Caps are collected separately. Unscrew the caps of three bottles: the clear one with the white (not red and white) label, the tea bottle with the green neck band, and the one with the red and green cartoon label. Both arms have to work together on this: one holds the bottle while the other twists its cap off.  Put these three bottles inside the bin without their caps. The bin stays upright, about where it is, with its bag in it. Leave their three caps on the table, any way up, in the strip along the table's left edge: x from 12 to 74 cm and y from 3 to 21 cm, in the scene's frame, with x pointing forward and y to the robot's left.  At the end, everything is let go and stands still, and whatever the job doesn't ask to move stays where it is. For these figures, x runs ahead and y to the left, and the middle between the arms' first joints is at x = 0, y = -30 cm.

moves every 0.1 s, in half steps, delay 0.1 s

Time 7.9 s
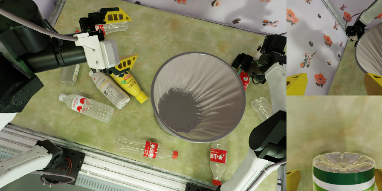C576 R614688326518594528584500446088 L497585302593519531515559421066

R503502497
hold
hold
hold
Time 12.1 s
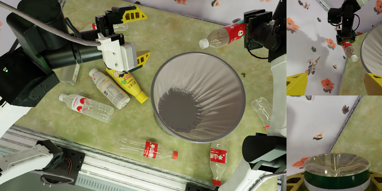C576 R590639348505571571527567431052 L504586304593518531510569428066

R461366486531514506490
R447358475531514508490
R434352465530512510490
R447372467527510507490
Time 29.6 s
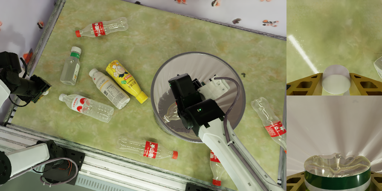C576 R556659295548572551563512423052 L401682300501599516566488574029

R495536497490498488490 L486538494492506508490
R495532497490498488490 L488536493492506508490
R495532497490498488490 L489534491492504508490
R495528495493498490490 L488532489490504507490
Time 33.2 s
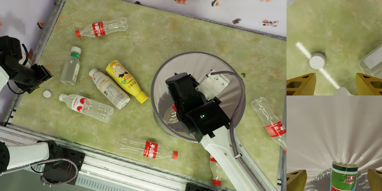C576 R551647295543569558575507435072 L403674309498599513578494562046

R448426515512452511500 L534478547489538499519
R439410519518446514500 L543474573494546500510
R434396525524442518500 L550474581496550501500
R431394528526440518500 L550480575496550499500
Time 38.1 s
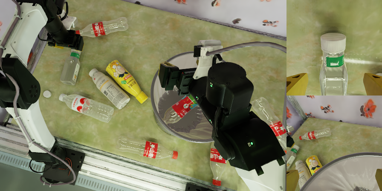C576 R526613302472551581596522520092 L427674343501600498599499485065

L496556507
L497546511508500500500
L499542511506500498500
L498540507
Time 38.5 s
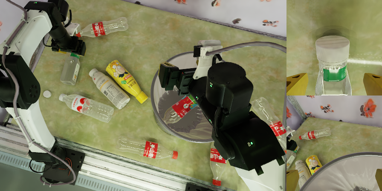C576 R526613302472552581596522520092 L427681343501600498599499484065

L497536505
L498532501
L498532499
L498532499
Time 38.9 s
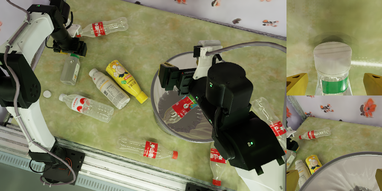C576 R526613302472552581596521520092 L427684344501600499599499484065

L497536497
L497534497
L497528497
L497522497
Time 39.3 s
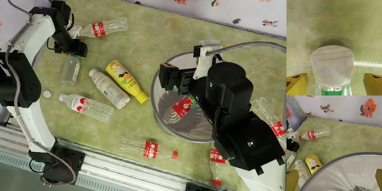C576 R526613302472552581596521520092 L427686344501600499599499484065

L497518497
L496518495
L496516495
L496516495
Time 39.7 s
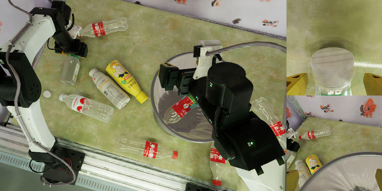C576 R526613302472552581596521520092 L427687344501600499599499484065

L497512497
L498508499
L498504501
hold
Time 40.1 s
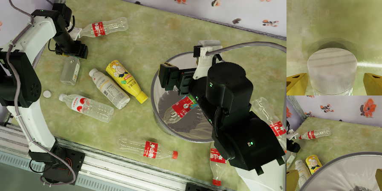C576 R526613302472552581596521520092 L427689343501600499599499484065

hold
hold
hold
hold
L500498500500500500460
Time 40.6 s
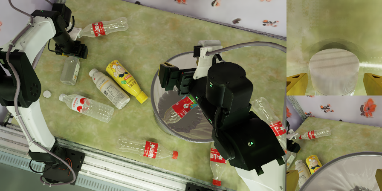C576 R526613302472552581596521520092 L427689343501600499599499484065

L500498500500500500460
L499500498500500500469
L499500498500500500482
L500500500500500500482
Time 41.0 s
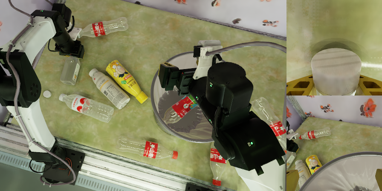C576 R526613302472552581596521520092 L427689343501600499599499484033

L500498500500500500482
R492492502504492501500 L500472500
R485482504506484500500 L500444500
R476474505509478502500 L504416499
R469466507511472503500 L509392502503498497490
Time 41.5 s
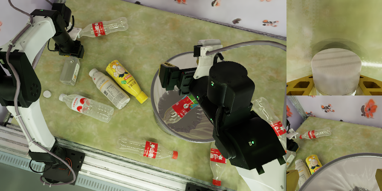C576 R526612303470551580595521522092 L427687343501600498599499484033

R466466503511470503500 L512382497505498496490
R464466504514468504500 L528382488509498489490
R464466504514468504500 L545376483515496481490
R462464505516468504500 L562370483522494475490
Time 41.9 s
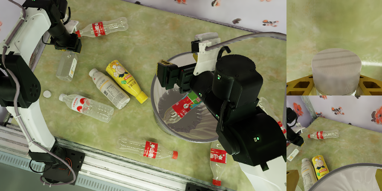C576 R523609304460549578592520535092 L428677344502600499599498484033

R468466505514474504500 L553388489521494478490
R468464503514472506500 L563396488522494475490
R468462505516472506500 L571402486521494471490
R466458505516470506500 L581396485524492466490
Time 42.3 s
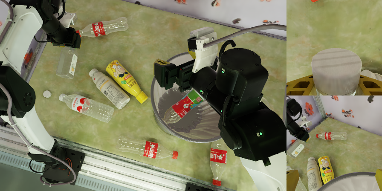C576 R520606304451545574587520546092 L433665343510599508599491485033

R464460504518468505500 L587390484527492463490
R465460502518468505500 L588390488529492463490
R466464499516470506500 L587394492529492463490
R473472499514478504500 L586394494531492462490
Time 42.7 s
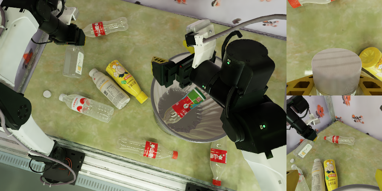C576 R516602305441541570580518557092 L442654340522596517597480487033

R481478497510484506500 L586394494530492460490
R487484497507490504500 L583394493530494460490
R490484501507492504500 L586390494532494460490
R490484501507494504500 L586388494534494457490
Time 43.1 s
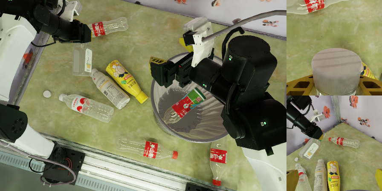C576 R514600305437539567576517562092 L452644339534590527594468487033

R492486502507494504500 L584388495534494457490
R492488502505496503500 L584382497534494457490
R496492501 L584378497536496457490
R498496501 L582378496536496457490
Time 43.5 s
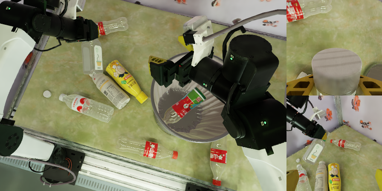C576 R513599305435537566575517564092 L461635338545581537589457485033

L581376492535496455490
L579370492537496454490
L577370493535498455490
L576366491537498454490
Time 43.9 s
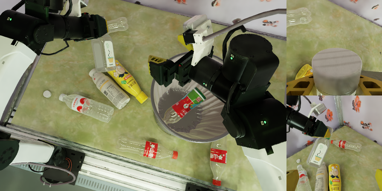C576 R513598305434536566574517565092 L471625336555570547583447483033

L576362489538498452490
L571366486537498454490
L571358486539498454490
L563356488539496454490
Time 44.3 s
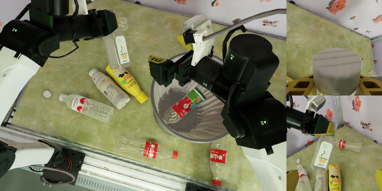C576 R513598305434536566574517565092 L481616335564556553574437477033

L555362489537496456490
L539378491533494462490
L531384491532494466490
L526388489531494468490
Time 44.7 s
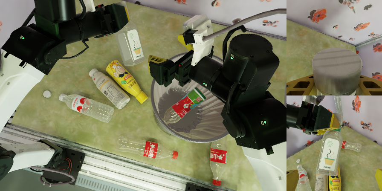C576 R513598305434536566574517565092 L489608334570543557566430472033

L523390485529496469490
L518392484527496470490
L514396484525496472490
L512400482526496474490
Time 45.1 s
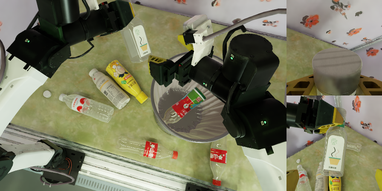C576 R513598305434536566574517565092 L493604334572536560562427469033

L512402482526498474490
L511402480524498475490
L511402480524498475490
L509406479523498477490
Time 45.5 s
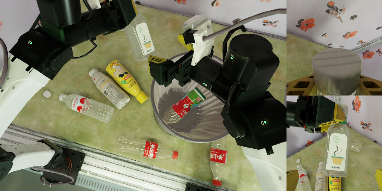C576 R513598305434536566574517565092 L495601334573531561559426468033

L503412481523498479490
L499416482521498479490
L499418482520498482490
L499418482520498482490
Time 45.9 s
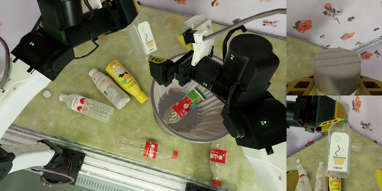C576 R513598305434536566574517565092 L496600334573529562558426467033

L499416482520498482490
L499422484518500482490
L499442490515500487490
L499466498508500492490
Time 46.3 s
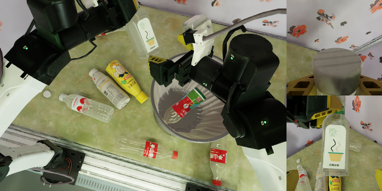C576 R513598305434536566574517565092 L495593332574522564554424463033

L503486503
L502496501
hold
hold
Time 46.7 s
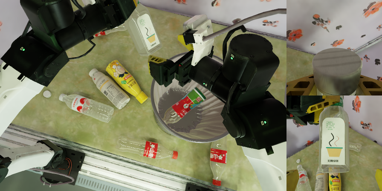C576 R513598305434536566574517565092 L495590332574518564552424461033

hold
R483508515
R466516528
R450524543
R437530551
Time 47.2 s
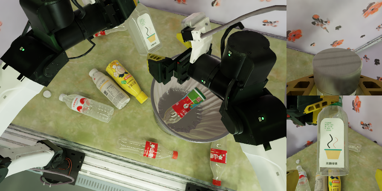C576 R512600307434537566574517565092 L495589332574517564552424461033

R442522552 L502504501
R452510549505504505500 L502504501
R463498539508506506500 L502504501
R468494534508504506500 L501508502
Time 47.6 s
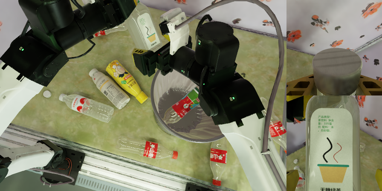C576 R504606314434540564574517565092 L495589332575517564551424460033

R477490523508504506500 L501508502
R483488515508504506500 L501510504
R486490510505504505500 L501510502
R486492508504502505500 L501510504
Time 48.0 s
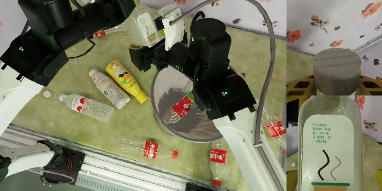C576 R502606317435538565574516565092 L495589332575517564551424460033

R487494506 L501510502
R487494506 L501508502
R489494505503502503460 L501508502
R493498504502502501460 L501506502
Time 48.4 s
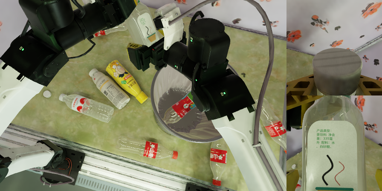C576 R501605317434537566574517565083 L495589332575517564551424460033

R497500505501500502460 L501506502
R499500502500500500470 L500504500
R498500501500498500477 L500504500
R498498501502498499478
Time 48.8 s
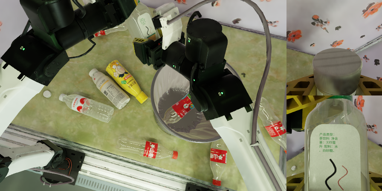C576 R500605318435537567575517564047 L495589332574517564552424461033

R498498501502498499478
L500504500501500502535
L500502500500500500535
L500504500500500500525
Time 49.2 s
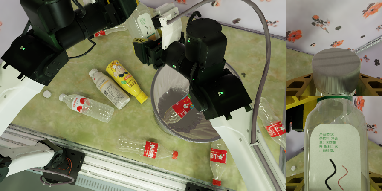C576 R500606318435537566575517564047 L495589332574517565552424461054

R501494498
R503492497
R503494497
R503494497
R503494497 L477496484
R503494497 L455490467
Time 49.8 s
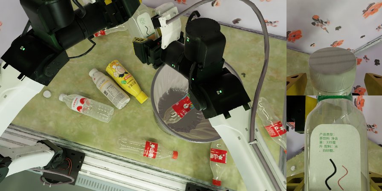C576 R500606318435537566575517564047 L495590332574518565552424461067

R525496493507494488490 L449482444493512498500
R546498487512488476490 L446466428492524492500
R562498478513480465490 L462468424488536489500
R575500471514476461490 L482486422483544490500
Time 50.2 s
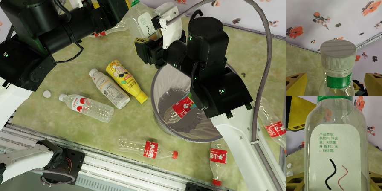C576 R503606319435538566574509567047 L489588327577518561549422461067

R575496456513472459490 L503504422479548493500
R569500443513468459490 L511510420478550496500
R566498433511464459490 L516504417483550499500
R567494427514462461490 L518498416485550500500
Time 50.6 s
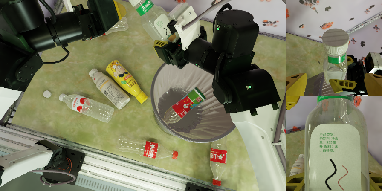C576 R515606318437545564567488574047 L489588319588520543539418459067

R565492421515460465490 L522490415490552503500
R561494416513460465490 L527484418495552505500
R538498429506468477490 L522488438497540505500
R530496429505468480490 L521494442496538509500
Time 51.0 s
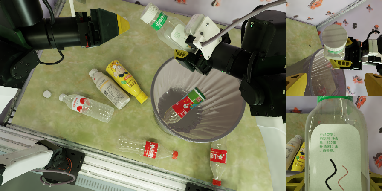C576 R526604312438550560551469580047 L492587310595522523531415456067

R525500428504470484490 L523496442497536511500
R530498431502472485490 L525490443499536511500
R524496437499478490490 L516494448498530509500
R516494439500480494490 L512496455498526509500
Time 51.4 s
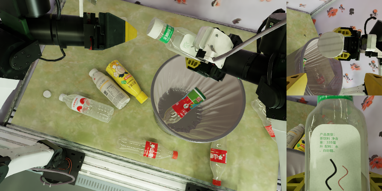C576 R531603307436553556538459583047 L496586305596527510528416453067

R510496441497482497490 L509496460498522509500
R511498445497484497490 L512492463498522509500
R512500447495486497490 L511492464498520507500
R511498449494486500490 L509494466498520507500
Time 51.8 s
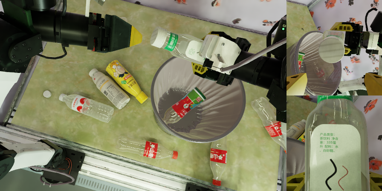C576 R534602304435554554531453583047 L499585302595531502528417451067

R511494449494486500490 L507496465498518507500
R509492450496488501490 L507494467498520507500
R503498453492490502490 L504496470497516505500
R498504457489492505490 L501498473534526501500
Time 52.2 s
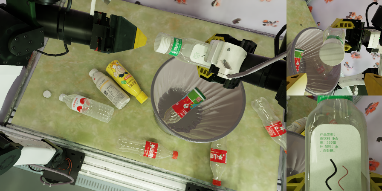C576 R536601302435554553525449582047 L500584301594534498528419449067

R497506461487494506490 L497502474570538497500
R498506463487496506490 L498498478600548493500
R498506465487496506490 L498494480616552490500
R498504465487496506490 L498494480624556490500
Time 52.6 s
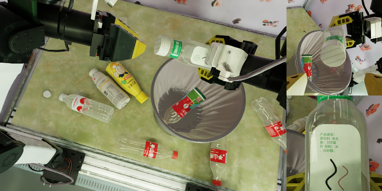C576 R536601301434554552524449583047 L500585300593535496520439423067

R498504469489496505490 L498494480628556491500
R498506478491498505490 L498494480630558490500
R499508488492498502490 L498494480630558490500
R499510496494500502490 L498494480593544492500
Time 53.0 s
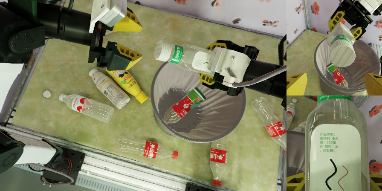C576 R536600297432554550523452584047 L500585300593535496497495400067

R501512502 L498494480557530494500
R501510504 L498494480528520496500
R501506504 L500494479512514497500
R501502504 L498494480505512496500
